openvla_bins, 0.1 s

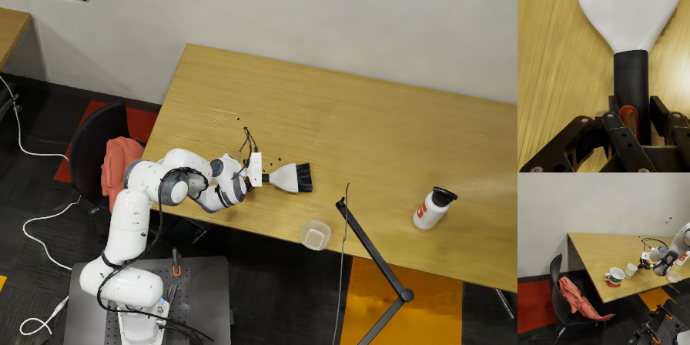R -14 22 2088, 43 11 90, 2 99 -13, 36. Camera 1928, 0 -45 -89

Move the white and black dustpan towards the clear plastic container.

128 129 130 129 128 128 0
